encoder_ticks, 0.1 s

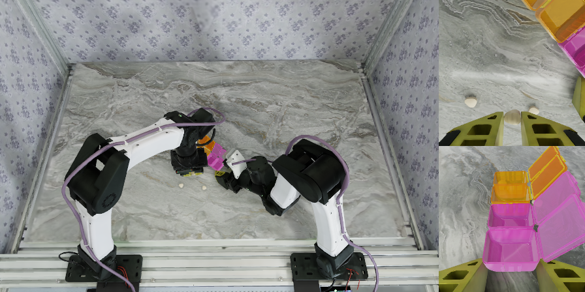R joints 39 118 27 66 -11 -5, 301 -20 12, 57 71 -42, 78 -63 -1, 37. L joints -41 111 79 -57 4 -46, 269 70 52, -4 -6 -100, 13 -99 6, 11. Camera -164 -15 963, 50 0 -87, -1 -100 -1
2491,3385,2350,2798,1919,1995,37,1585,3306,2947,1395,2099,1524,11

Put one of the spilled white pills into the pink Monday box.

2491,3385,2350,2798,1919,1995,0,1610,3393,3096,1326,2225,1254,0
